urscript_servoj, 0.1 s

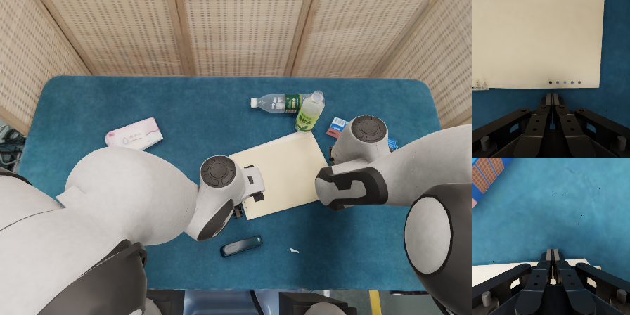R joints -2 17 -6 -148 -25 167 43, 444 -314 25, 4 -14 -99, -95 -31 0, 1. L joints -17 16 -16 -155 0 176 -6, 341 0 22, 4 -11 -99, -95 -31 0, 1. Camera 153 6 883, 36 -1 -93, 3 -100 2
servoj([-0.0366, 0.2969, -0.1116, -2.5755, -0.4369, 2.9142, 0.7437]) # right
rq_move(251) # right
servoj([-0.2949, 0.2758, -0.2850, -2.7029, 0.0020, 3.0654, -0.1000]) # left
rq_move(251) # left

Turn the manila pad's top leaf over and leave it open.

servoj([-0.0322, 0.3201, -0.1162, -2.5638, -0.4385, 2.9244, 0.7462]) # right
rq_move(253) # right
servoj([-0.2973, 0.2849, -0.2829, -2.6984, 0.0033, 3.0687, -0.0997]) # left
rq_move(255) # left
